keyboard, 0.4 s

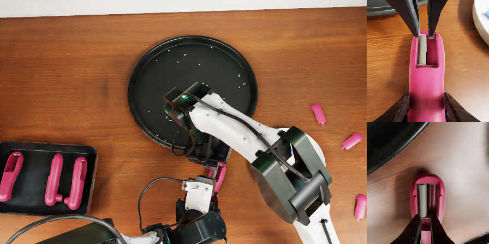R 48 871 233, 20 94 -27, 93 -27 -26, 10. L 35 892 162, 36 63 69, 93 -22 -28, 31. Camera 925, -3 93 37, 100 3 0

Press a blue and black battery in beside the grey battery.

R> d84 r17 s20 i6 q24 j8 L> x13
